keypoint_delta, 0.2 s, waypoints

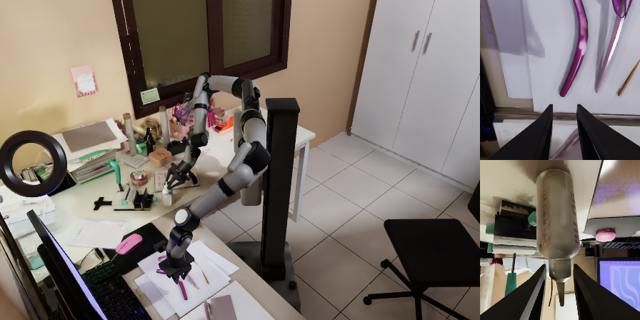R -324 1002 1262, -66 62 -43, 54 0 -84, 28. L -207 1018 772, 0 100 0, 73 0 68, 24. Base. Camera 1111, 0 56 83, 100 0 0

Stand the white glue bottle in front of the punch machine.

R499500500490500517509501486 L500500500503500503497500497 B500500500
